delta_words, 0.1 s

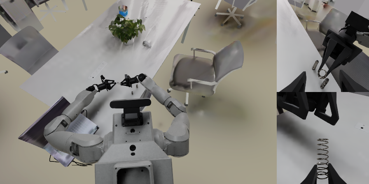R -178 1180 741, -94 33 -8, -9 -3 100, 15. L -242 1135 729, 87 12 47, 48 -38 -79, 46. Camera 1362, -1 88 48, 100 2 0

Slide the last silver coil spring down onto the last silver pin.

R right 3 up 1 away 1 tipaway 0 close 8 L right 5 down 5 away 3 tipaway 0 open 1
